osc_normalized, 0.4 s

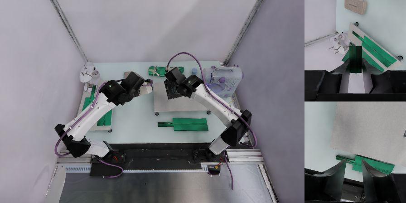R 294 -79 233, 56 16 -81, 27 -96 0, 35. L 276 179 314, 71 6 -70, -67 -26 -69, 25. Camera -183 19 958, 51 2 -86, 0 -100 -2

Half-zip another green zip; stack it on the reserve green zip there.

[0.000, 0.000, 0.000, 0.000, 0.000, 0.000, 0.17, 0.081, 0.217, 0.177, -0.298, -0.021, 0.302, 0.71]
